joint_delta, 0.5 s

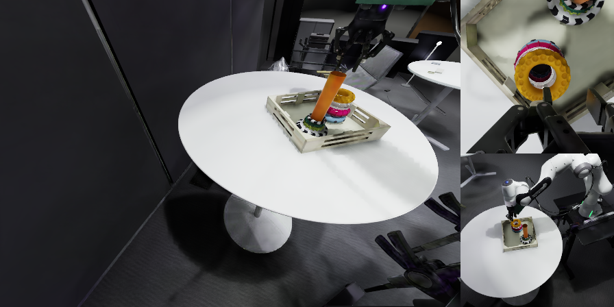R joints 9 33 -17 -94 12 125 39, 678 -63 184, 0 1 -100, 77 63 0, 44. Camera 344 496 350, 62 -30 -72, -42 -91 1

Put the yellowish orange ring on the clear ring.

R500504500506500498500501
